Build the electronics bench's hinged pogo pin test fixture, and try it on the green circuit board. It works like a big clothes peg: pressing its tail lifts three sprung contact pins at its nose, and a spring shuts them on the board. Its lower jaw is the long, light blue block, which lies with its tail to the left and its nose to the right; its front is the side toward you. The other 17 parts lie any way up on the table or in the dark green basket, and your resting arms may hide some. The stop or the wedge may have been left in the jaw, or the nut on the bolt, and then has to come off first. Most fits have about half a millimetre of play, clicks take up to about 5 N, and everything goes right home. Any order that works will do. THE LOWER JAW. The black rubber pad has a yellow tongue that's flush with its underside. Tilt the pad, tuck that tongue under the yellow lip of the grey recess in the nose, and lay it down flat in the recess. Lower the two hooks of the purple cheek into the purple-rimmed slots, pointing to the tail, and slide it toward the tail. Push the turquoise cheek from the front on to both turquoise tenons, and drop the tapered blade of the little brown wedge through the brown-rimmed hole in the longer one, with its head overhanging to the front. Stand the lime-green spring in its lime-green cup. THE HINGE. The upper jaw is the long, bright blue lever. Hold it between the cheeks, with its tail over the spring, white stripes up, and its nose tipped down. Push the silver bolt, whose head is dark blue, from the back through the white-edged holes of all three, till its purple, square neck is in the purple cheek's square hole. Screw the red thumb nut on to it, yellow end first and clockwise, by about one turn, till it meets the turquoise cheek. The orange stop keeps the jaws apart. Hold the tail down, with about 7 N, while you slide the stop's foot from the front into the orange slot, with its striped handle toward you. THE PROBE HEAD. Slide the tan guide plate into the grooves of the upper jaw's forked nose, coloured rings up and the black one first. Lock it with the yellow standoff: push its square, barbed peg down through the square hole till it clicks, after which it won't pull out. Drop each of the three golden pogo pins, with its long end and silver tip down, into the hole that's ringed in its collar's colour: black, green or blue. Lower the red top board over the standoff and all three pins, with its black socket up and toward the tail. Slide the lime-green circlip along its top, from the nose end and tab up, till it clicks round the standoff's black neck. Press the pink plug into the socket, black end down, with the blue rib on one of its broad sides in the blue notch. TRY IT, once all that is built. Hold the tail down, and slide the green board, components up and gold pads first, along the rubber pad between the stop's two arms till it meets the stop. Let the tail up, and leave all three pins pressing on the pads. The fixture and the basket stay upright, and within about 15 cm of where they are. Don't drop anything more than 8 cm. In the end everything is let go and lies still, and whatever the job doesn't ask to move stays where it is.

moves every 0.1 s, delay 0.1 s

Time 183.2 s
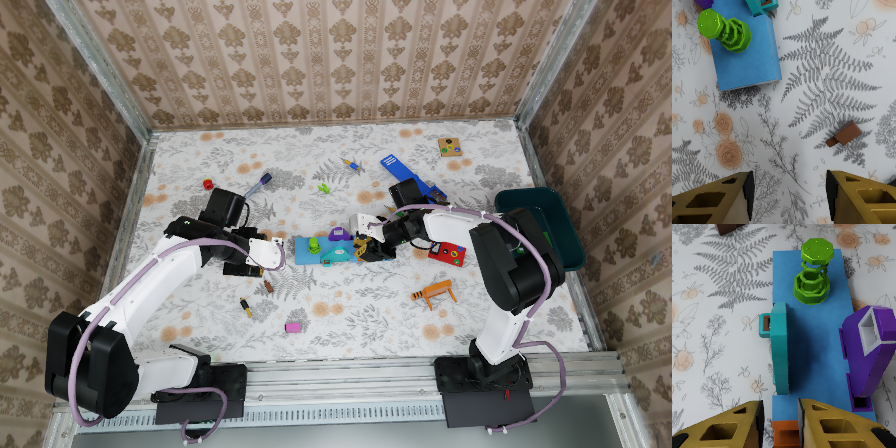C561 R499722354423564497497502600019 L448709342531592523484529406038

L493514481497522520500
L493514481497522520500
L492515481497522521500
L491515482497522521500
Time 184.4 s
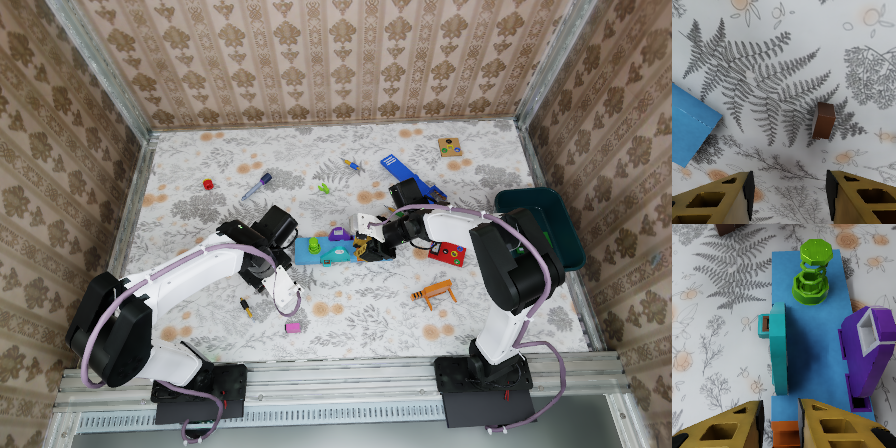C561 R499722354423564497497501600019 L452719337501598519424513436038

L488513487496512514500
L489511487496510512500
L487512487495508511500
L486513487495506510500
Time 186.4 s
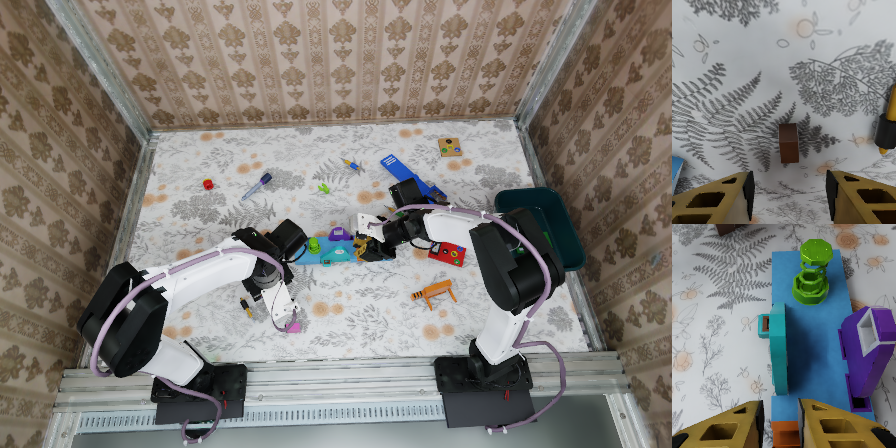C561 R499722354423564497497501600019 L448725332489598515415498447038

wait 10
L502507505501499496500
L503513509502498494500
L504516512503498492500
L506515512503499493500
L507513510502500494500
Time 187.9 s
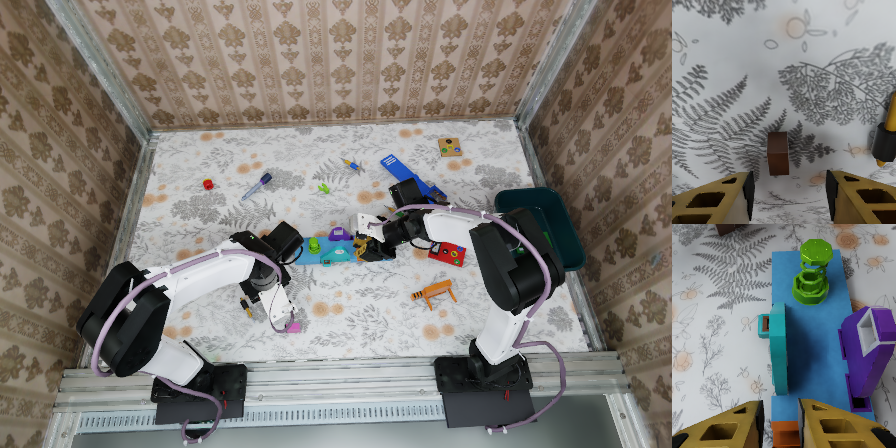C561 R499722354423564497497501600019 L446728333490598515416500445038

L507512508501500496500
L506513506500500497500
L504514505
L503516504
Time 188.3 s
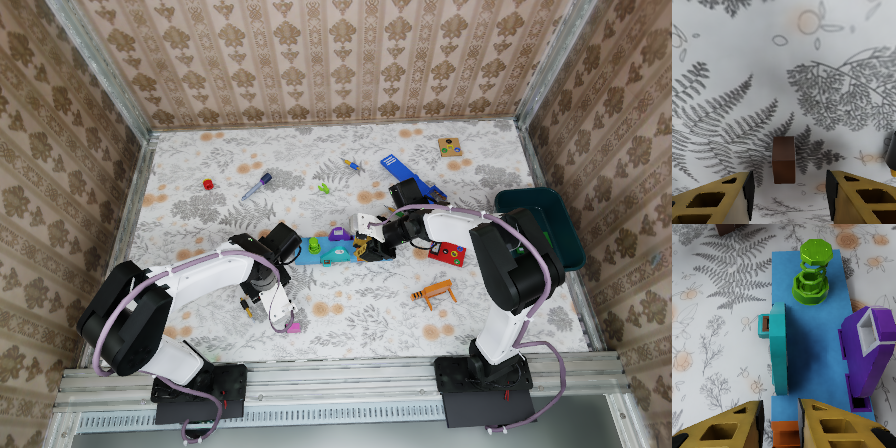C561 R499722354423564497497501600019 L447730333491598516416501445038

L503514504
L504512504499501498500
L505510504
L505508504
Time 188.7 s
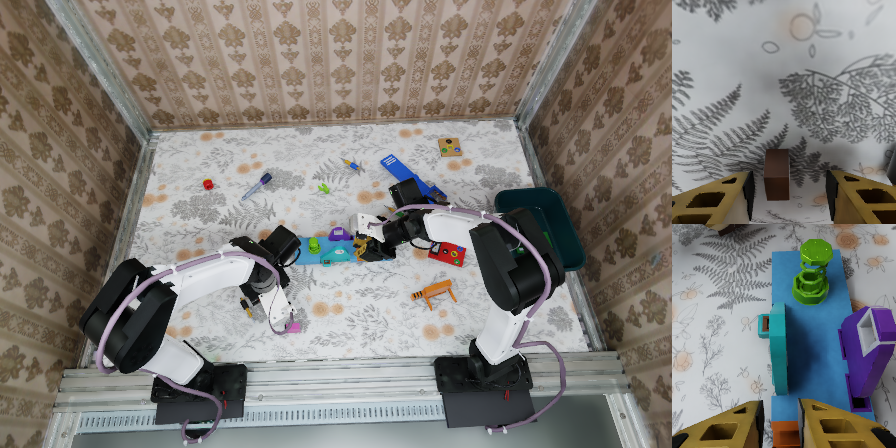C561 R499722354423564497497501600019 L446732333491598516416501445038

L505508504
L504507504
L504507504
L504505503
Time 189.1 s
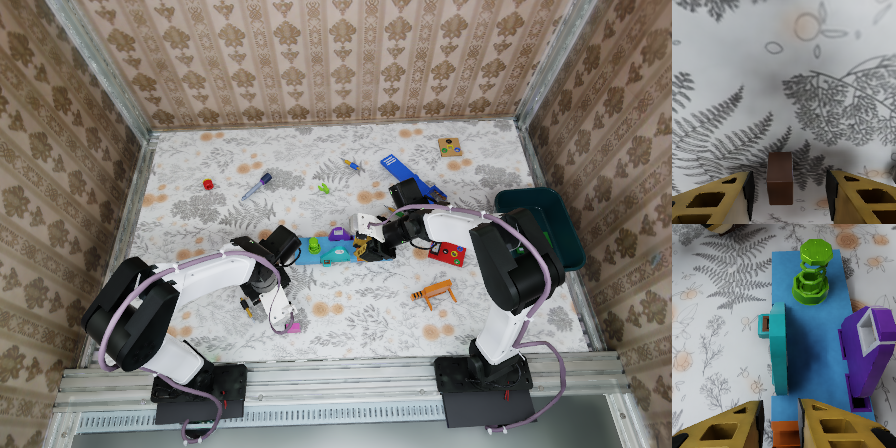C561 R499722354423564497497501600019 L446733334491598515416501445038

L503503502
L502501501
hold
hold
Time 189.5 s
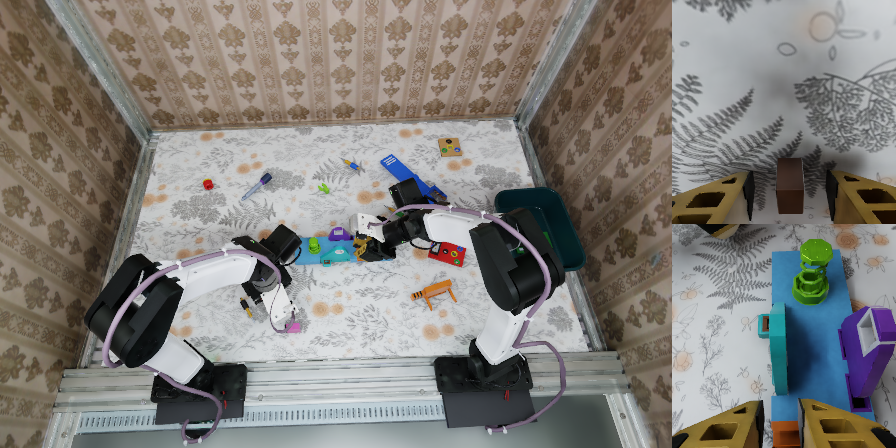C561 R499722354423564497497501600019 L447734334493599515416502446038

hold
L499501499499499501462
L499500499499500500462
L500500500499500500485
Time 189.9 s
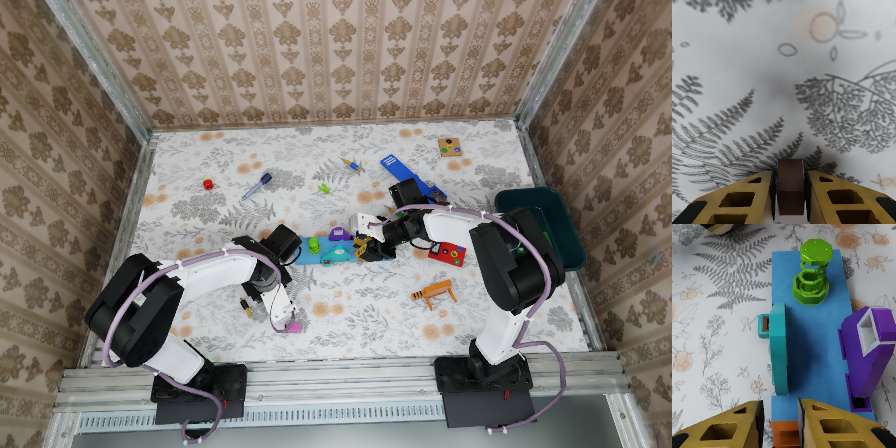C561 R499722354423564497497501600019 L447734334493599515416502446012

L500500500500500500489
L500500500500500500489
L500500500500500500489
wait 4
R511495499498506498500 L504492500500497496490
R522490497496512497500 L509484499500494492490
R533483495496516496500 L512481501500489487490
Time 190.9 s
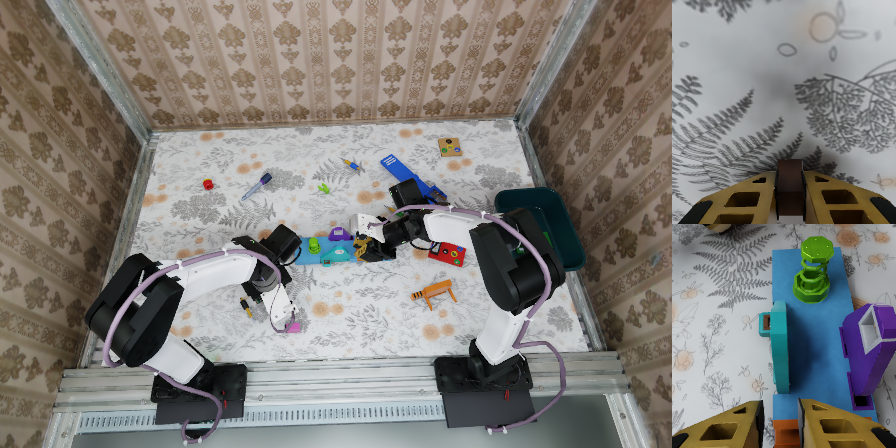C561 R501722353424565498500503600019 L447734334494599515416503445012

R541476496496519497500 L513479502502486484490
R537481497496517497500 L511479504503486486490
R538486494495517497500 L511479504503485485490
R540489491494518497500 L511481504503484484490
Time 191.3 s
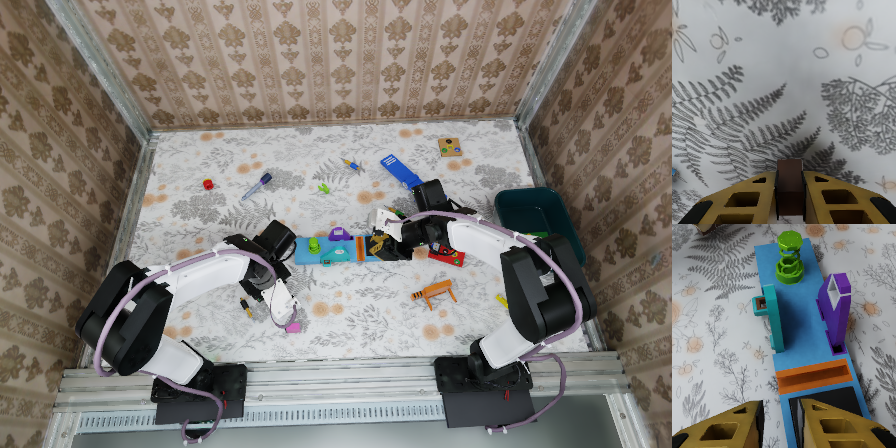C561 R511714353425566511516502599019 L450731334504599515424512437012

R539490490494517498500 L510482505504485485490
R541487492496518498500 L511482506505484484490
R542488492496518498500 L513481507505483483490
R538491492496517498500 L512482508505484484490
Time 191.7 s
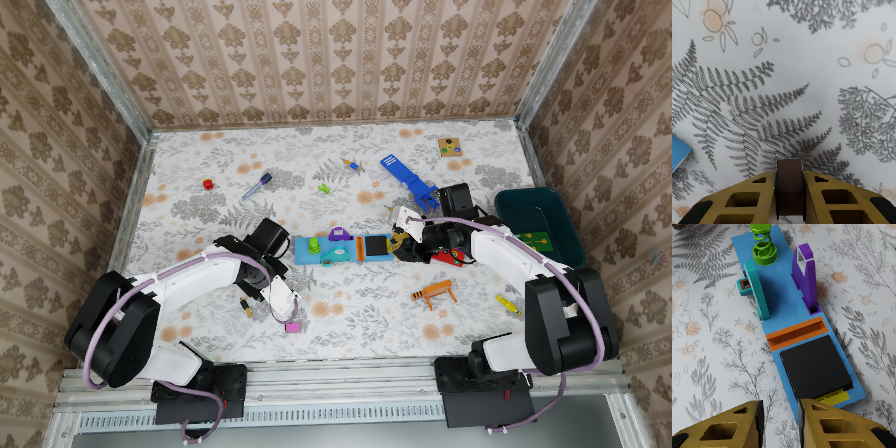C561 R525709351430567525536503593019 L451728335514598517436522426012

R540491493496518498500 L514481509506483483490
R541492493496519498500 L515480510506482482490
R536494494497517498500 L513481509506484483490
R536493495498518498500 L515478512507483481490
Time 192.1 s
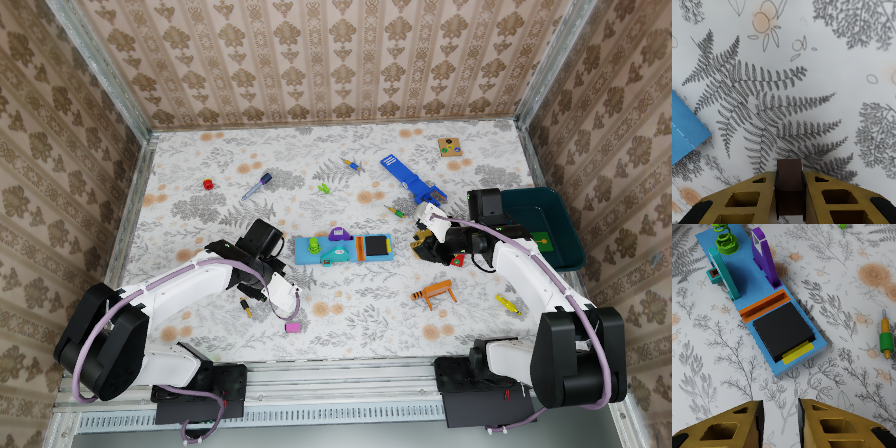C561 R536705351435567537551502586019 L453726335521595522448530420012

R538492496498520499500 L516477513507481480490
R538492497498521499500 L518475513508479477490
R534492496499520499500 L520473514508478476490
R522495495498515500500 L521472515508477475490
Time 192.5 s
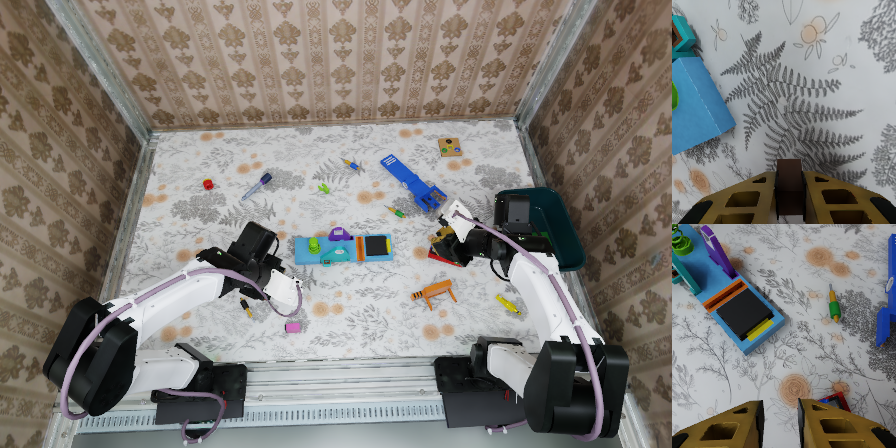C561 R546702352444566550566499575019 L455723336530591530468539414012

R517496495498513500500 L522471516509477474490
R511499496498509500500 L522470517509477474490
R508501497498506500500 L522469517510477474490
R506502497498504500500 L522467518511476473490
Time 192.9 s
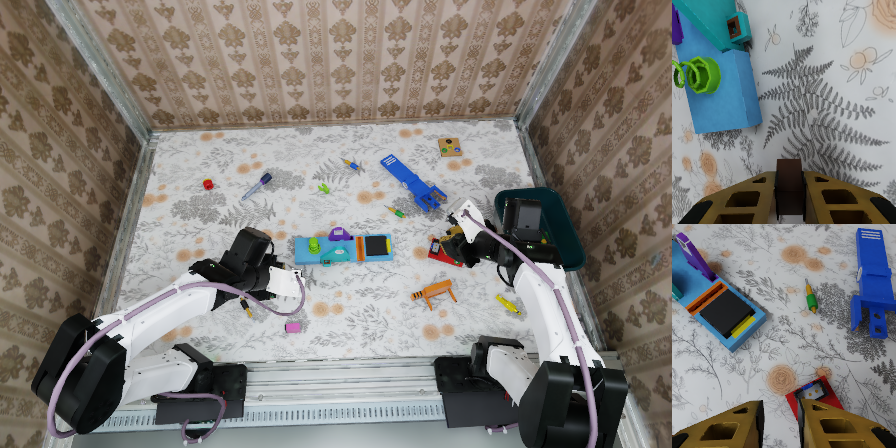C561 R549700351448566554572499570019 L458721338537583540494546411012

R505502498498503500500 L521467519511475473490
R505502498498503500500 L520465520512475473490
R505502498498503500500 L519463521512474472490
R504501498498503500500 L519462521513474471490
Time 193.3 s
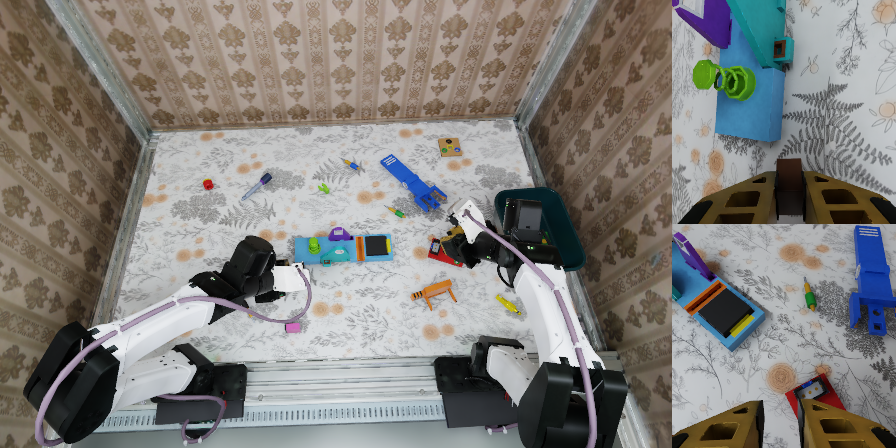C561 R550700351449567554573500568019 L461719340542575552519549415012

R502501498 L518461520513474470490
L518460520513474470490
L517459520513474469490
L517459520513473468490
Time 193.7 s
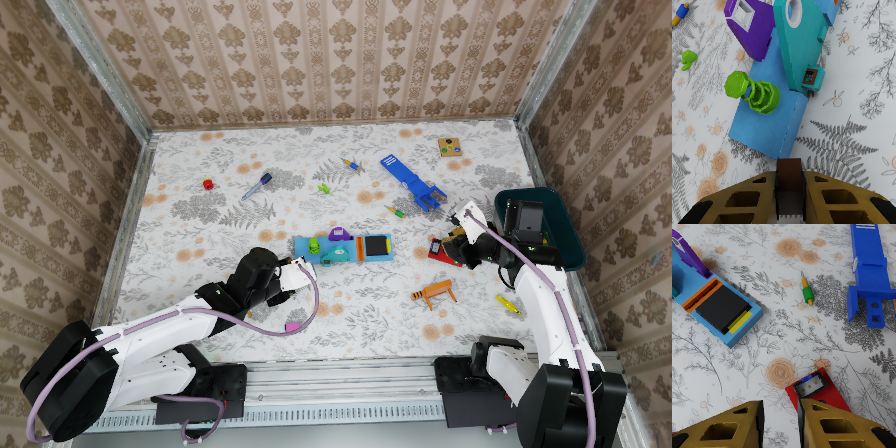C561 R550701350450567554574501567019 L465716341543564564544547424012

L516462518512473467490
L514466517511473467490
L513467516510474467490
L512467515510474467490
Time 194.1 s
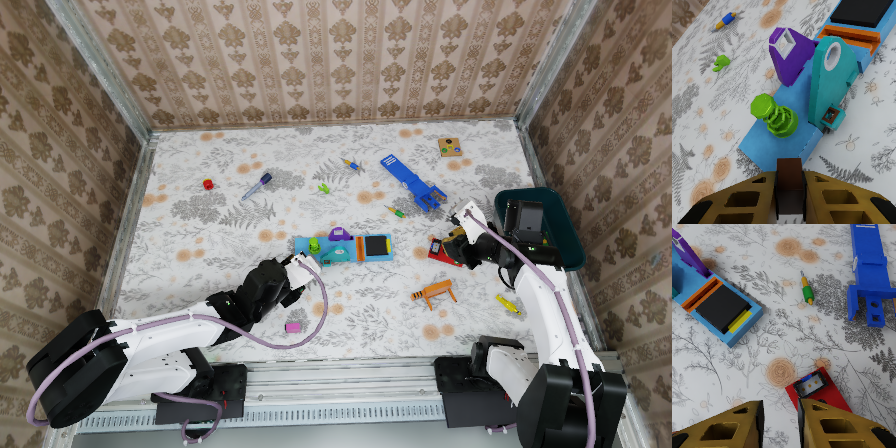C561 R550701350450567554574501567019 L469714343539552576567541437012

L512467514510474467490
L511469512510474467490
L509472511509474467490
L508474510509474467490
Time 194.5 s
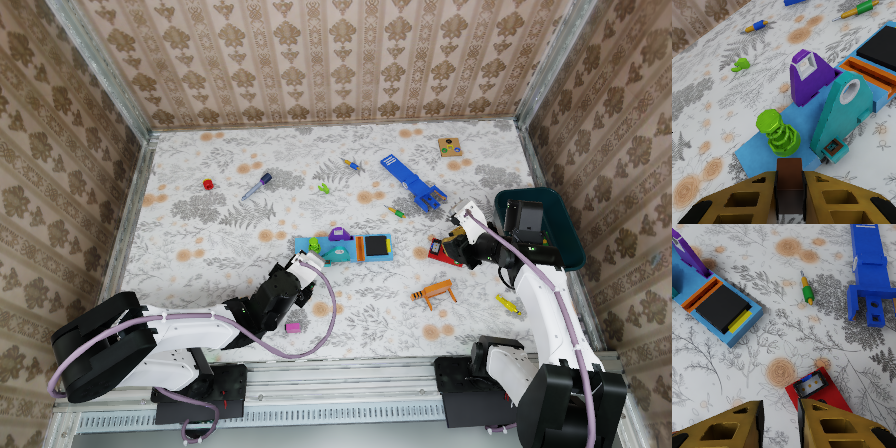C561 R550701350450567554574501567019 L472714344532543584583530453012

L507474510509474467490
L508475510509474468490
L510474510510474467490
L512473510510475467490
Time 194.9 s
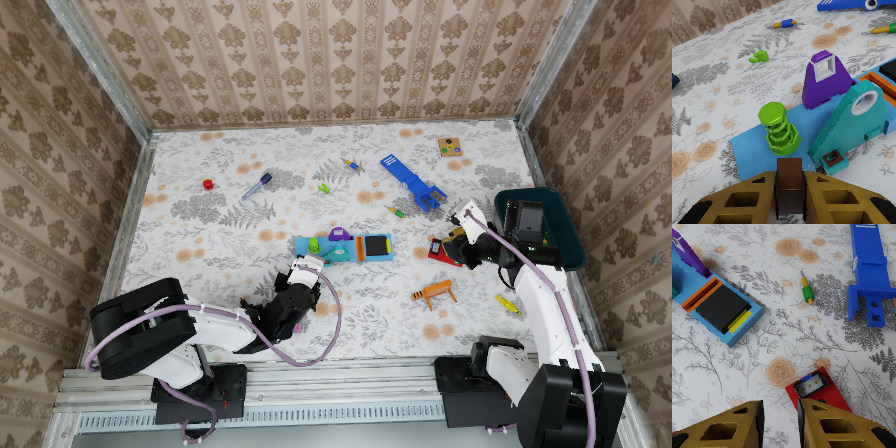C561 R550701350450567554574501567019 L473717344521536591594518471012

L511476509510476468490
L511479508509477469490
L512482507508479471490
L512483505508481473490
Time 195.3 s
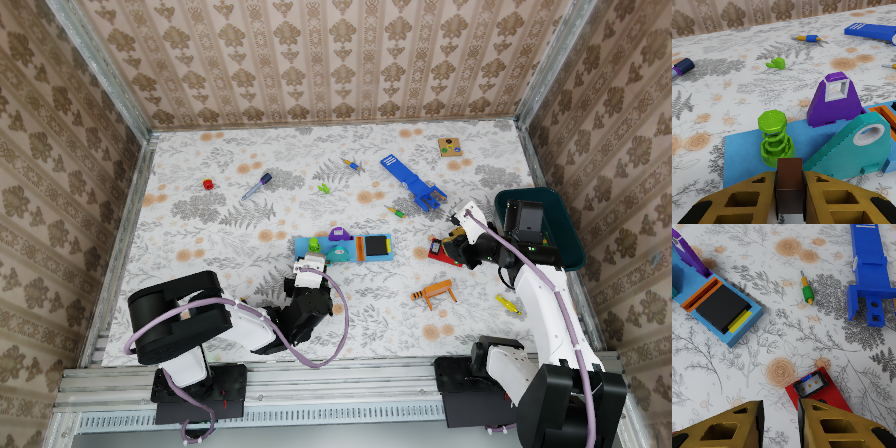C561 R550701350450567554574501567019 L476718346510529595599502489012

L511483504508483475490
L512482504507486476490
L514480504507489476490
L512485504506492480490
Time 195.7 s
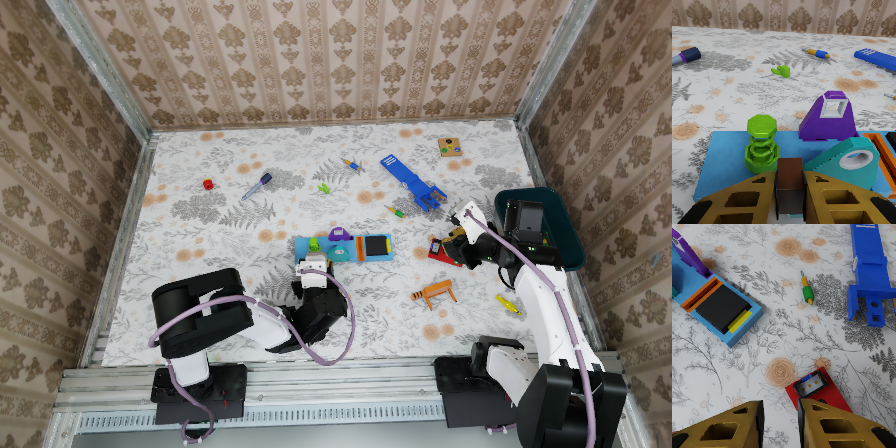C561 R550701350450567554574501567019 L479717348504525597599486500012

L509491505506493483490
L506497505505494488490
L504497505505494490490
L504495505505495491490
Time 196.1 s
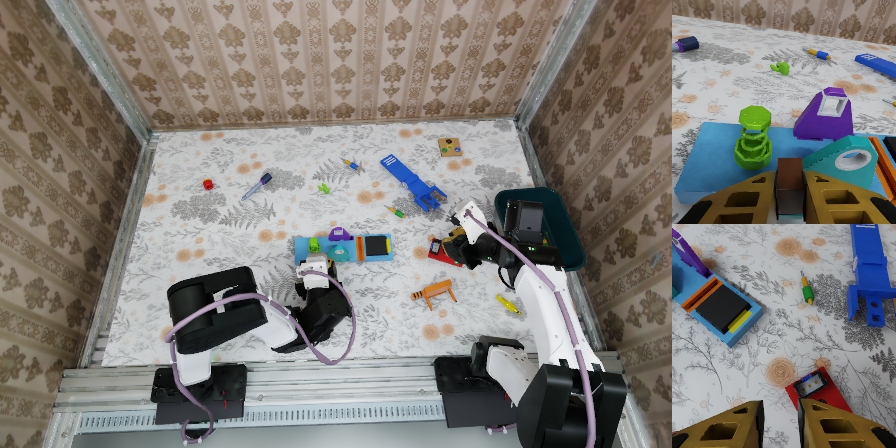C561 R550701350450567554574501567019 L480721348503525597599483502012

L505491504505495491490
L505490505505495491490
L505490505505495491490
L505490505505495490490
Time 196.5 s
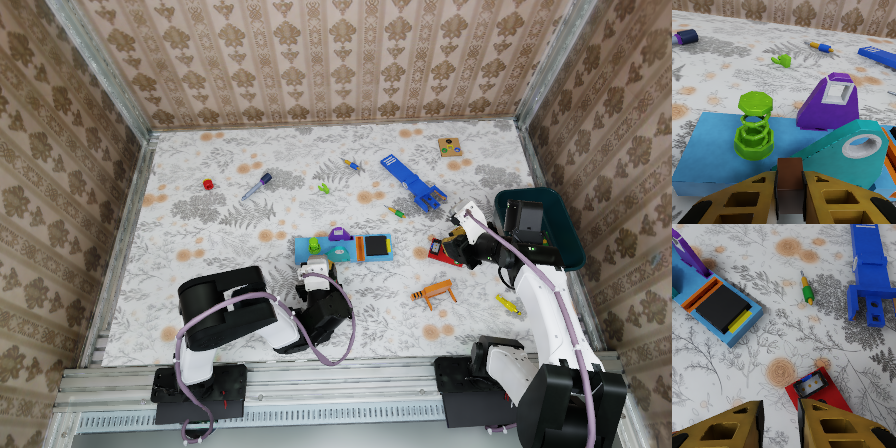C561 R550701350450567554574501567019 L480723348503526597599484502012

L504492505505495491490
L504492505505495491490
L503493505505495492490
L503493504504496493490
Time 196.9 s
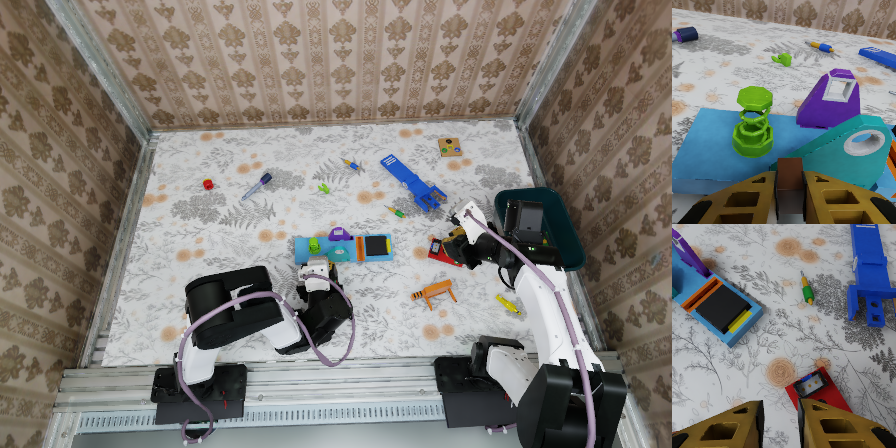C561 R550701350450567554574501567019 L480724348502524597598482502012

L503492504503496494490
L503492504503497495490
L503493504503497495490
L503493504503497495490
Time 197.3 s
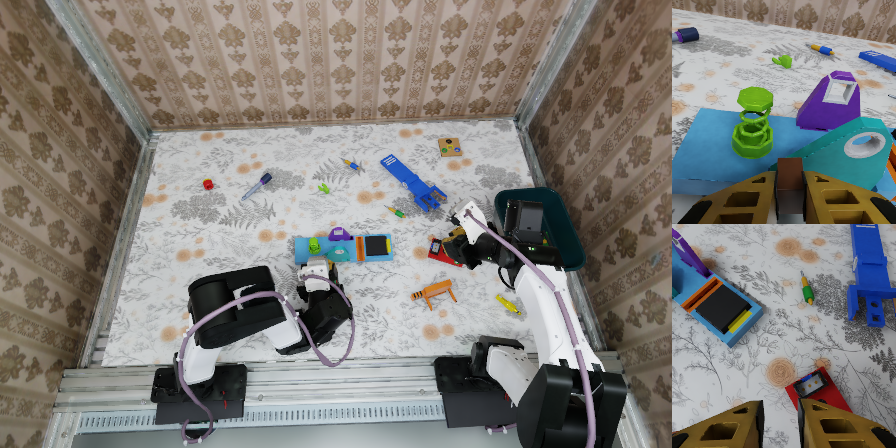C561 R550701350450567554574501567019 L480724348502524597598481503012

L502493503503497495490
L501493502502497496490
L500493501502497496490
L500495501502498497490
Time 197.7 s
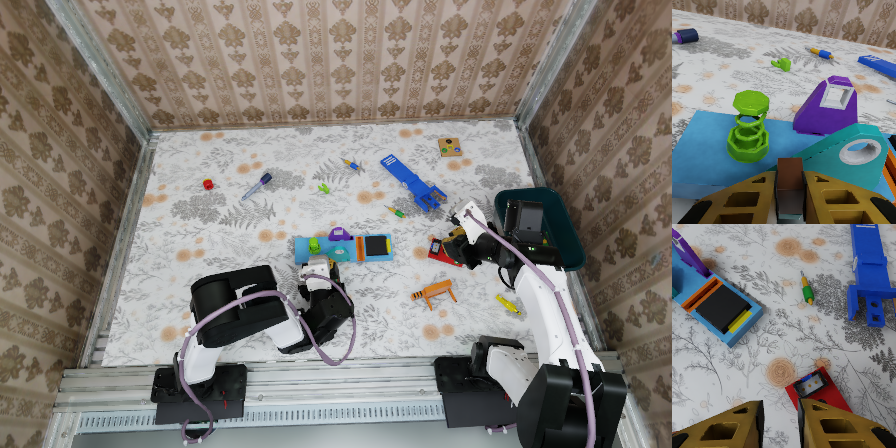C561 R550701350450567554574501567019 L481723349500522598597478505012

L499496500
L500497500
hold
hold
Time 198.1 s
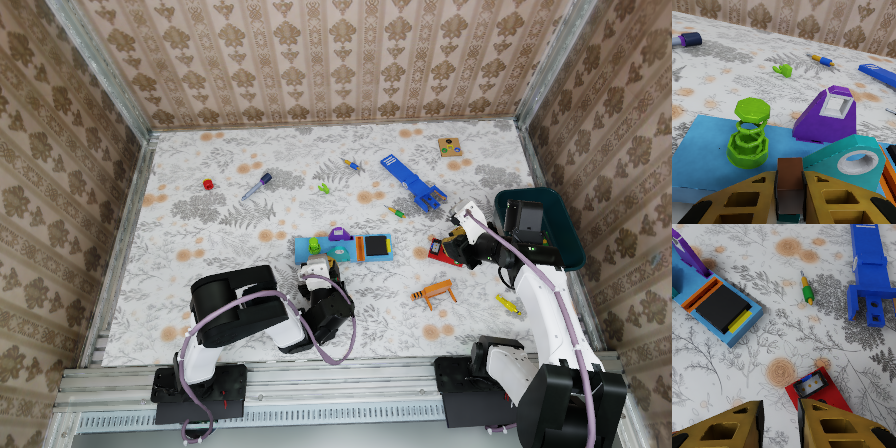C561 R550701350450567554574501567019 L481722349500521598597477505012

hold
L501501500500500499490
hold
L501503500
L501504500501500499490
L500507500500500500490
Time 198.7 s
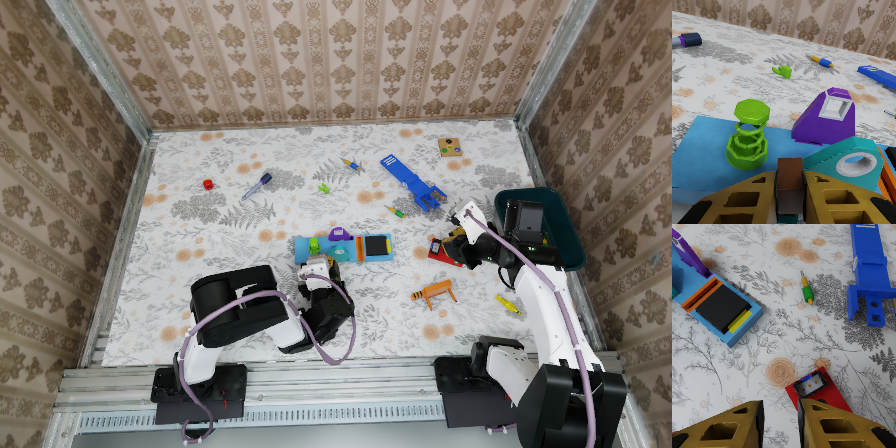C561 R550701350450567554574501567019 L481722350500520598597475505012

L500508500500500502490
L499506500500500503490
L498505500500500504490
L496505499500500506490
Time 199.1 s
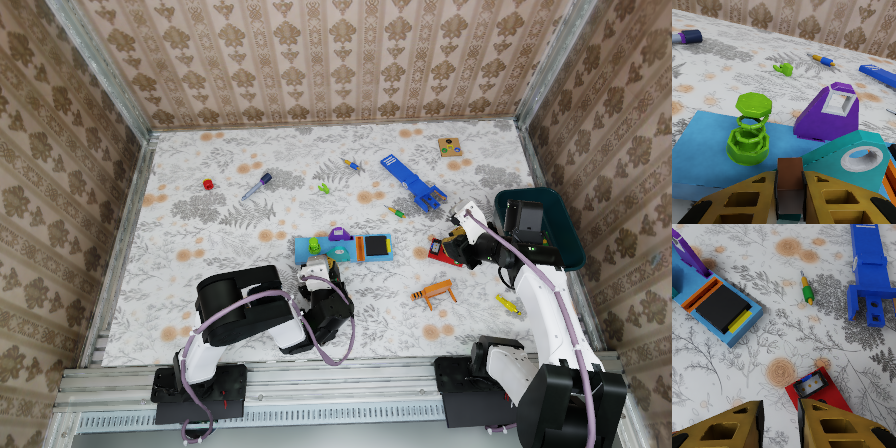C561 R550701350450567554574501567019 L481724350499520598597475506012

L494506499499500509490
L496507499499500511490
L497508499499501513490
L500509498499501514490
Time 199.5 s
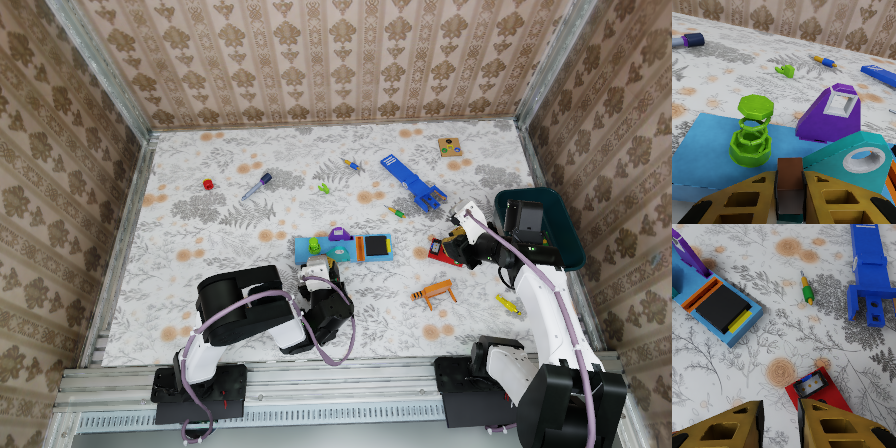C561 R550701350450567554574501567019 L480723350498519598597478506012

L502509498499501515490
L504508498499501515490
L503508498498501516490
L503509498498501516490
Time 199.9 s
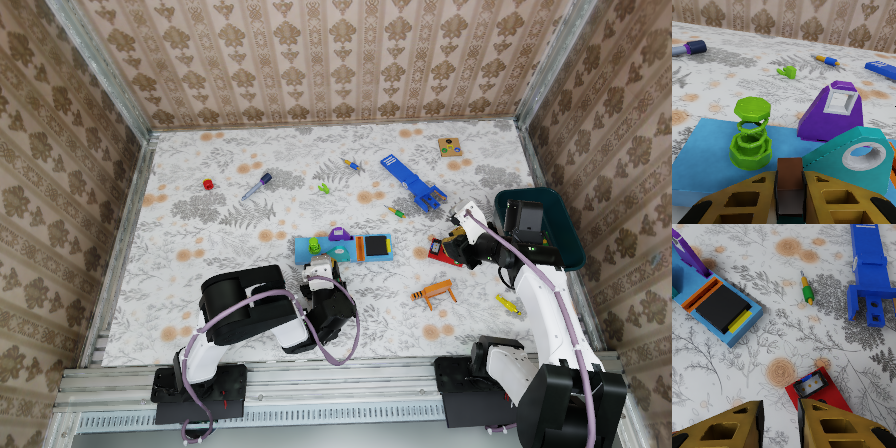C561 R550701350450567554574501567019 L481724350496519598599485507012

L503510498498502515490
L503510498498502513490
L502509498498502511490
L501508498498501509490
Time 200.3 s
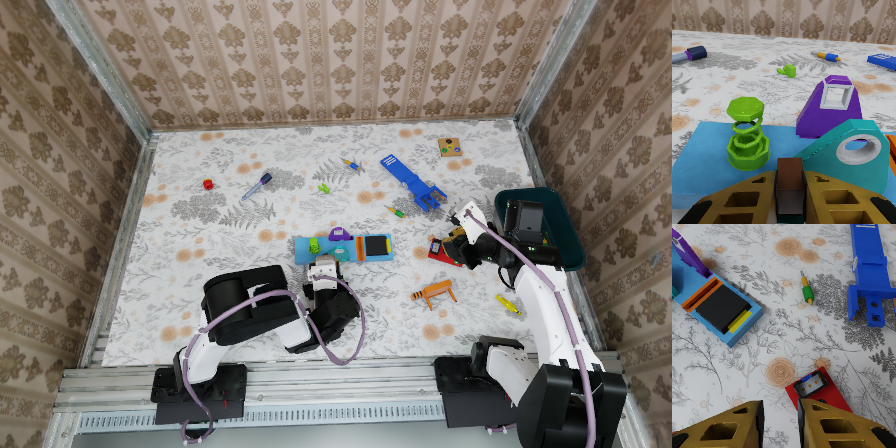C561 R550701350450567554574501567019 L481724350495519598599491506012

L501508498498501508490
L501508498498501508490
L500508498498502508490
L500507498498502507490
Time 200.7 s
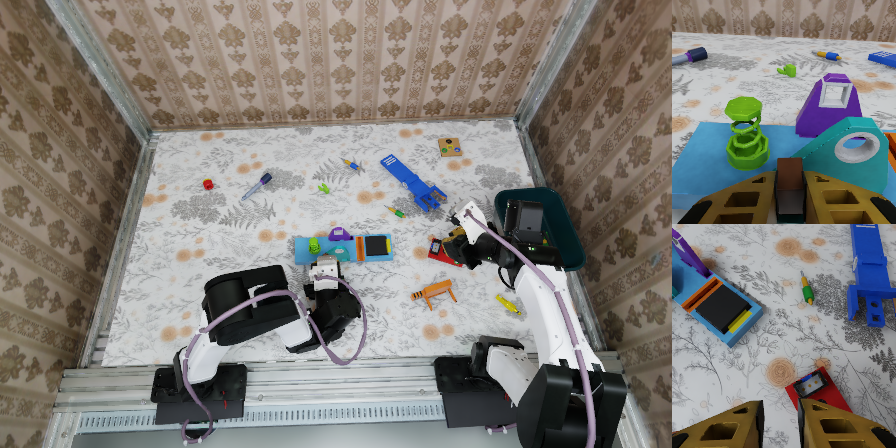C561 R550701350450567554574501567019 L482724350495518598600494507012

L500507498498502505490
L500507498498502504490
L500504498
L500502498
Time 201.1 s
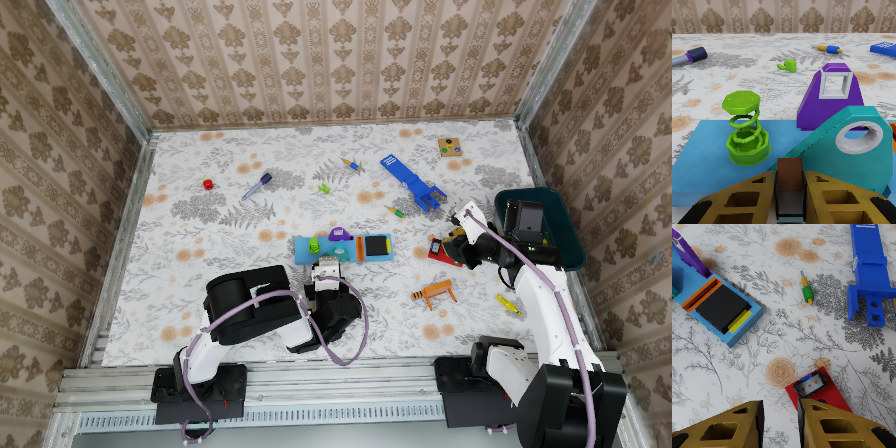C561 R550701350450567554574501567019 L482726350495520598600498506012

hold
hold
hold
hold
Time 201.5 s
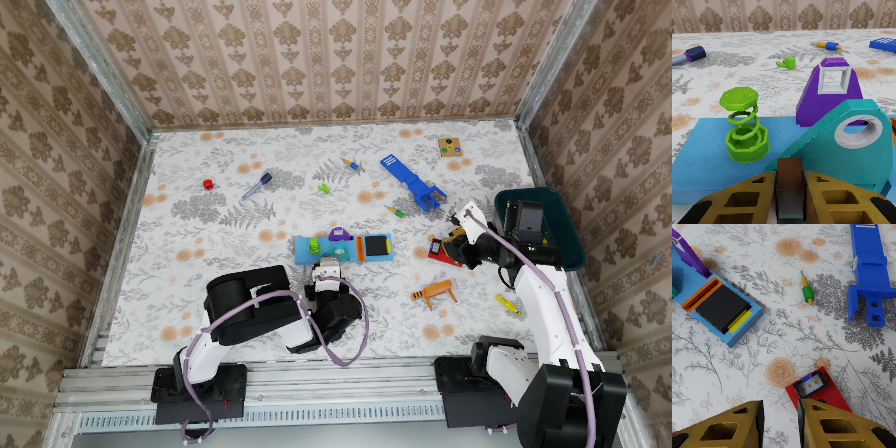C561 R550701350450567554574501567019 L482726350495520598600499505012

L500502500500500500507
L501504500
L500507499501501501500
L500510499500501502500
L500512498500502503500
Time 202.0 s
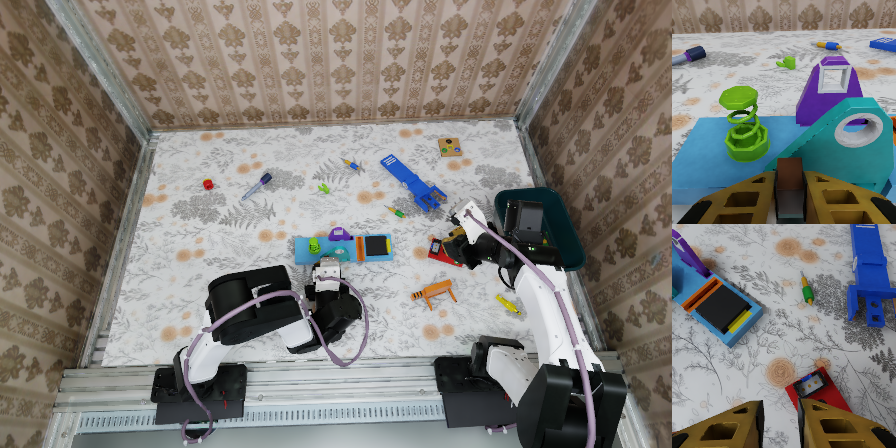C561 R551701350450567554574501567019 L482727350495519598600499505013

L499511498499502503500
L499510498499502503500
L499509498498502503500
L499509498498502503500
